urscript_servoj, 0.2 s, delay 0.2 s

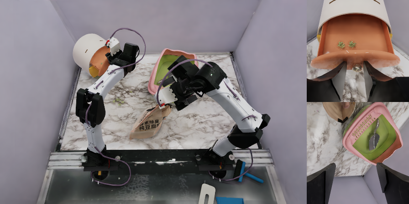R joints 51 89 116 -91 2 -74, 225 -98 326, 29 31 -90, 77 49 42, 80. L joints -24 111 99 -27 -63 -40, 500 245 239, 67 69 -27, 72 -69 4, 34. Camera -175 10 951, 49 1 -87, -1 -100 -2
servoj([0.8815, 1.5535, 2.0301, -1.5895, 0.0360, -1.2895]) # right
rq_move(29) # right
servoj([-0.4126, 1.9454, 1.7203, -0.4715, -1.1047, -0.6895]) # left
rq_move(158) # left

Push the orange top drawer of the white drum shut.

rq_move(27) # right
servoj([-0.2693, 2.0704, 1.7883, -0.2779, -1.0044, -0.4738]) # left
rq_move(157) # left
